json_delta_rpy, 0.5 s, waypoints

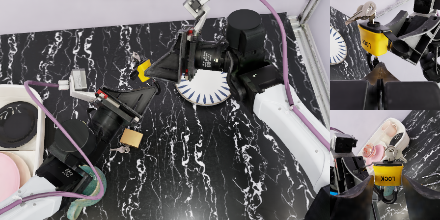R 402 -34 311, 30 94 -12, 70 -31 -64, 47. L 357 -18 294, 81 -58 6, -32 -36 88, 0. Camera 55 -33 847, 41 -2 -91, -9 -100 -1

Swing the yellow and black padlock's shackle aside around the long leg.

{"right": {"position": {"x": 0.5, "y": 0.9, "z": -7.4}, "rotation": {"roll": 17.0, "pitch": 8.6, "yaw": 13.2}, "grip": 0.00}, "left": {"position": {"x": 5.9, "y": 15.4, "z": -29.9}, "rotation": {"roll": -6.8, "pitch": -5.1, "yaw": -5.9}}}
